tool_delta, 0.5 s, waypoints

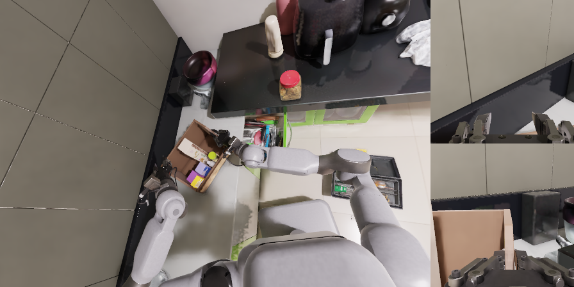R -374 807 413, -77 15 62, 63 1 78, 11. L -567 662 230, -59 42 69, 76 -1 65, 51. Camera 848, -37 86 36, 92 39 0

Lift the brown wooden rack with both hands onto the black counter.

R489541524492497500489 L438502520510499497499
